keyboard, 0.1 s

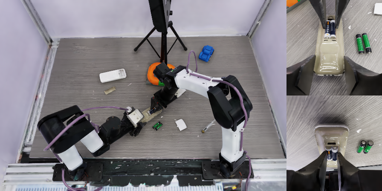R 27 912 446, -25 97 -2, 61 14 -78, 18. L -35 915 398, 73 27 62, 61 14 -78, 49. Camera 958, -2 87 49, 100 3 0

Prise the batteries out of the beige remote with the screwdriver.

R> d1 r5 x11 L> x19
